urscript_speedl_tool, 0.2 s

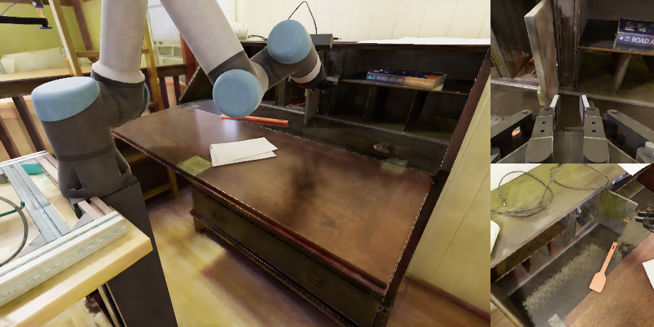R 212 142 726, 46 45 77, 86 0 -51, 25. Camera 272, -1 48 88, 100 1 0

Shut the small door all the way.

speedl(in_tool([0.035, 0.011, 0.044, 0.18, 0.09, -0.08]), a=5)
rq_move(180)
